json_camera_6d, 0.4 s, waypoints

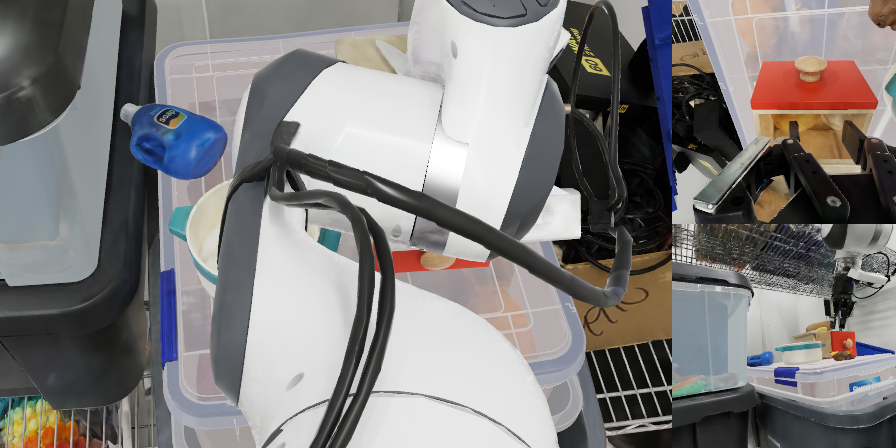R 84 -36 836, -1 28 96, -100 7 -3, 44. Camera 1009, 0 -61 -79
{"arm": {"position": [0.084, -0.036, 0.836], "rotation": [0.074, 0.957, -0.281, -0.997, 0.068, -0.030], "gripper": 0.044}}

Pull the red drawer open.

{"arm": {"position": [0.089, -0.048, 0.851], "rotation": [0.087, 0.965, -0.246, -0.996, 0.078, -0.045], "gripper": 0.044}}
